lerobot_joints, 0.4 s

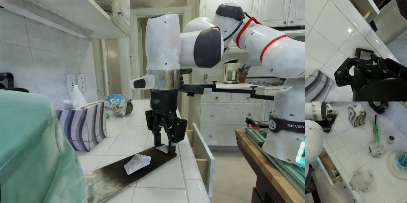R joints -67 60 89 -137 -70 112 19, 441 157 232, 0 0 -100, -72 70 0, 56. Camera 428 550 450, 11 -97 -21, -99 -11 -2
{"j1.pos": -67.4, "j2.pos": 60.2, "j3.pos": 88.6, "j4.pos": -137.0, "j5.pos": -70.3, "j6.pos": 111.6, "j7.pos": 19.2, "grip.pos": 63}

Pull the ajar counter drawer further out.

{"j1.pos": -73.0, "j2.pos": 59.8, "j3.pos": 98.9, "j4.pos": -137.0, "j5.pos": -63.7, "j6.pos": 105.8, "j7.pos": 17.4, "grip.pos": 69}
